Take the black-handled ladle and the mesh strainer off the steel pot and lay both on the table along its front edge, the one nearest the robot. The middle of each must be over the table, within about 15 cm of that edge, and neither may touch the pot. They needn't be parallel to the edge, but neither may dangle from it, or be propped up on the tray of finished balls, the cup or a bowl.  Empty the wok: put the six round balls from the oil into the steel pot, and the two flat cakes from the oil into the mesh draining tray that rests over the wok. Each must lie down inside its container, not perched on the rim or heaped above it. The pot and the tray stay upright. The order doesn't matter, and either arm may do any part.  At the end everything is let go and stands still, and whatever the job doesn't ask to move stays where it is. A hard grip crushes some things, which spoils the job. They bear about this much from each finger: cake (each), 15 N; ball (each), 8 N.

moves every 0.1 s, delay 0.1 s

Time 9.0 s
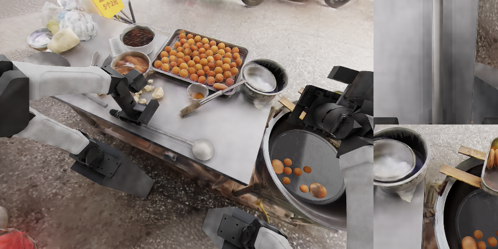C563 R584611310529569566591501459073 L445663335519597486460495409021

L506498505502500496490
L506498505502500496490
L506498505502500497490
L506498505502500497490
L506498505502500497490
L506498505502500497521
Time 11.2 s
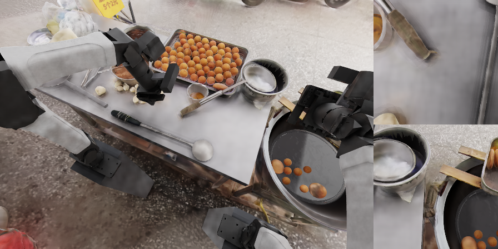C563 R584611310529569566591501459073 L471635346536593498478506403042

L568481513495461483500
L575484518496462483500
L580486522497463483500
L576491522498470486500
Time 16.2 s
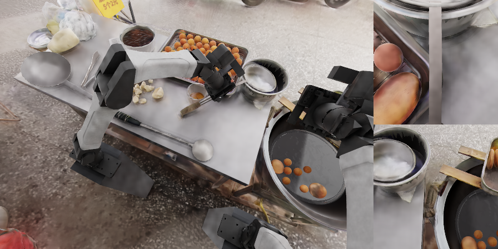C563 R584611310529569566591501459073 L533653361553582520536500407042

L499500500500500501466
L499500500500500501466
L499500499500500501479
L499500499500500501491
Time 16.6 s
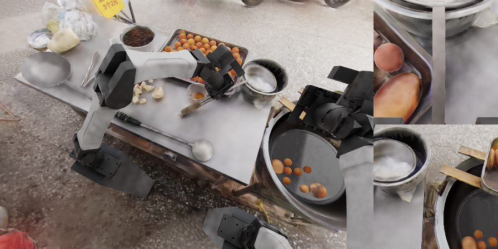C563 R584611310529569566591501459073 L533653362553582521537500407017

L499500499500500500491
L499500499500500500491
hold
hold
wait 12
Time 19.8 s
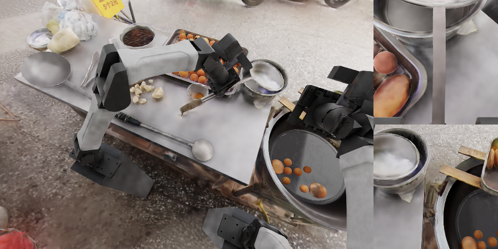C563 R584611310529569566591501459073 L533639356552584518533500406017

L459464462502531499490
L456485458501535502490
L456497457501537504490
L459503459501536504490
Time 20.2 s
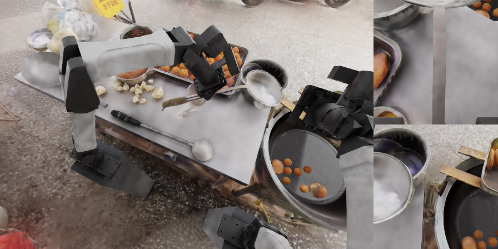C563 R584611310529569566591501459073 L518632344551586503507499400017

L461504460502536502490
L471513468502531498490
L480524476502526496490
L494529488502518494490
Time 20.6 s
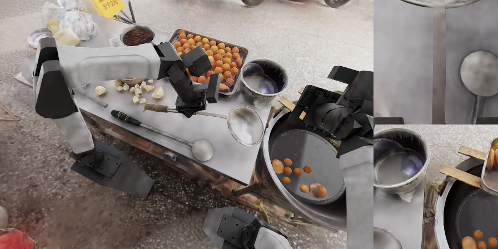C563 R584611310529569566591501459073 L501640330539591485476495403017

L507529497503513492490
L519519504504508488490
L524513508504505487490
L525508508503504488490
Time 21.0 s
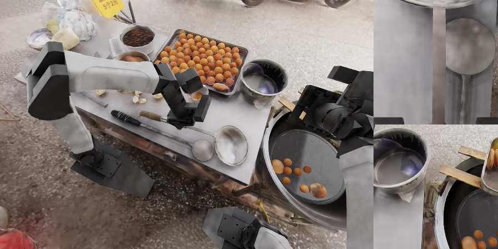C563 R584611310529569566591501459073 L494653325533592480465492407017

L524506508502503489490
L521505507502502491490
L518506506501502492490
L516503505501502493490
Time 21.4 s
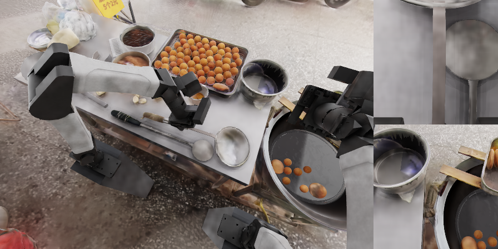C563 R584611310529569566591501459073 L496656326537591481463495407017

L517499505501501493490
L516497506501501494490
L515497505501501494490
L515497505500501495490
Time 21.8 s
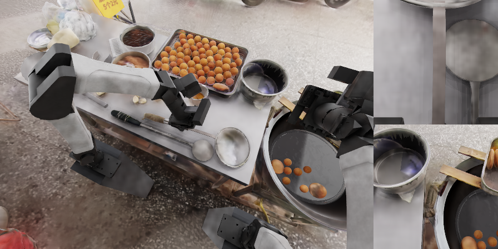C563 R584611310529569566591501459073 L496657326538590481462496407017

L515497505500501495490
L513496505500501495490
L511494505501500496490
L510492505501500496490
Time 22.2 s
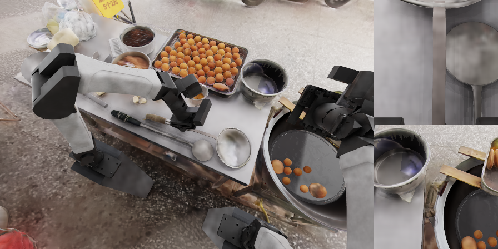C563 R584611310529569566591501459073 L498658326539590480461496408017

L508493504501500497490
L505496503
hold
L498501499
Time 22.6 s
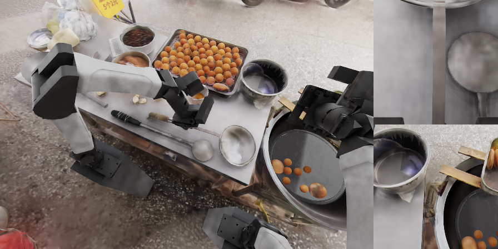C563 R584611310529569566591501459073 L501656327542588481461499408017

L498501499
L498502499
L498502499
L498501499
L498501499
L498501499
L498501499
L498501500
L498501500
L498501499
L498501499
L498501499
R503506499 L498501500500500501525
R507513498 L498501500500500500525
R515525495499502500500 L498494500500500500521
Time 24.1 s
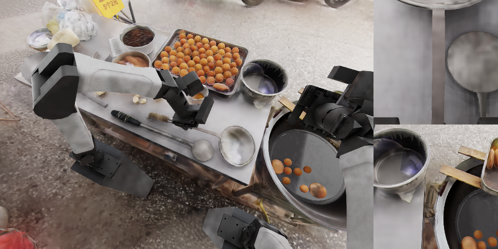C563 R585611310530569566591501458073 L500656327542589481461498408031

R521537491499502501500 L498486500
R530546486498505502500 L496472502
R537550483499507502500 L496457504
R544552480498511503500 L491439510
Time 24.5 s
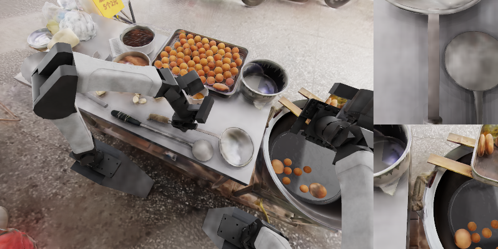C563 R592623305533572562588501452073 L500654326541589480461497408042

R548556479497514504500 L483429514501499499500
R549561480495517505500 L468427521502489498500
R548564480495519506500 L456432525502479497500
R545568485495521506500 L449446525502469496500
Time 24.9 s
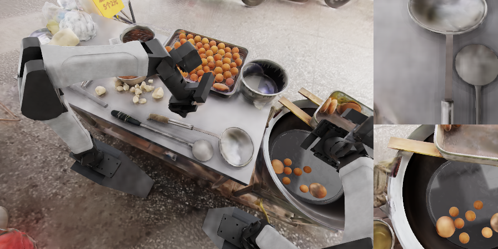C563 R607641297538577550578503437073 L498633333547587484466502406042

R544570487494523505500 L451455527502462495500
R542573492494524504483 L456467528503458494500
R540575495495524504483 L457479528502456494500
R540574499496523502493 L460486530502455493500
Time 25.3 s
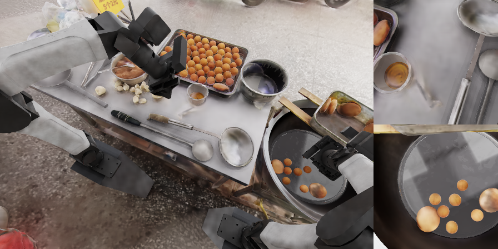C563 R619665292539585534562502422055 L484617342557582506501506400042

R542571504498521500508 L463487532503454492500
R544566510500517497500 L464486535504453490500
R542565513502513495500 L463485536505453489500
R537559512502509495500 L461487538506453489500
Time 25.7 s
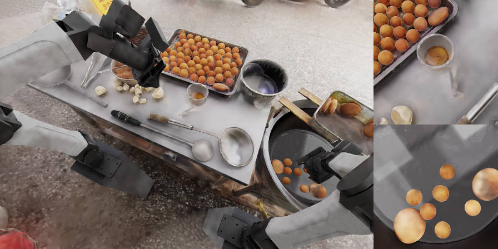C563 R628691291539590520548499412056 L472613350554578532544506410042

R531554511503505495500 L459488539506454490500
R525543509503504496500 L459490539505458491500
R522536509503503496500 L458491538505462491500
R517528507502502496500 L461493533504471493500
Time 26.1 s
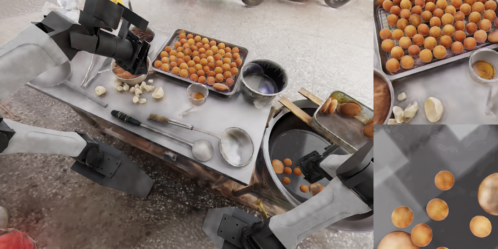C563 R635709294541589519544499410056 L460610361542571556578504437042

R514525505501502497500 L465495528504478494500
R508517502 L474495522503486496500
R505511499 L479496517503491497500
R502507497 L485498512502495498500
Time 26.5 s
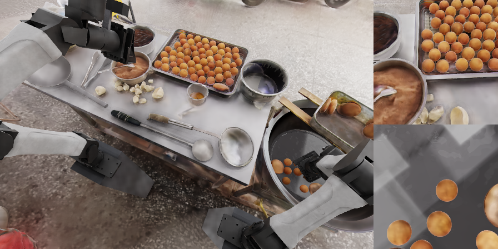C563 R638714296543588520543499410056 L450608370531568566590501457042

R502506497 L488498510502497499500
R501506497 L494499507
R501506497 L498499504
R500506497 L499499503
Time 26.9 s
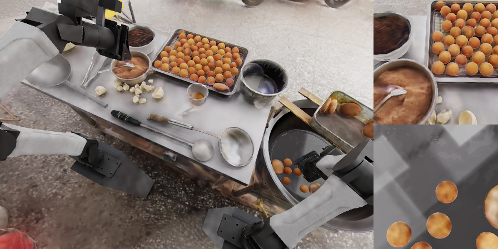C563 R639715296544587520543499410056 L446608373529568568592500460042

R500505497 L499500503
R500503497 L499500503
L499500503
L499500503
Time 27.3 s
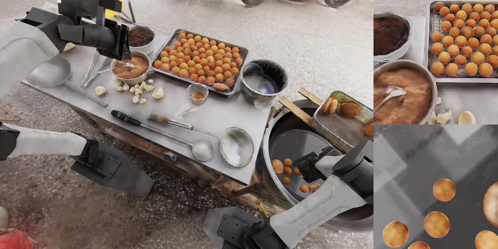C563 R639716295544588519542499409056 L446607373529567568592500460042

L498501502
L498502501
L499502500
L500502499
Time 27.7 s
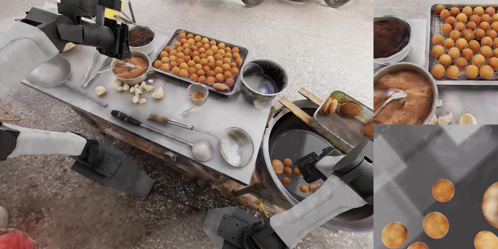C563 R639716295544588519542499409056 L446607374529566569592501460042

L500502499
L500502499
L500502499
L500502499
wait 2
